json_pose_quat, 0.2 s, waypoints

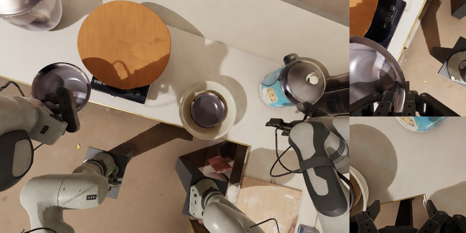R 426 -463 242, 0 1 -100, -23 -97 -1, 88. L 245 396 332, 8 5 -100, -89 -44 -9, 16. Camera 290 83 932, 9 -10 -99, 27 -96 12
{"right": {"position": [0.426, -0.463, 0.242], "rotation": [0.004, -0.993, 0.115, -0.001], "gripper": 0.088}, "left": {"position": [0.245, 0.396, 0.332], "rotation": [0.040, -0.849, 0.527, -0.021], "gripper": 0.016}}

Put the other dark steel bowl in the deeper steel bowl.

{"right": {"rotation": [0.003, -0.993, 0.115, 0.000]}, "left": {"position": [0.239, 0.329, 0.349], "rotation": [0.037, -0.840, 0.541, -0.023], "gripper": 0.000}}
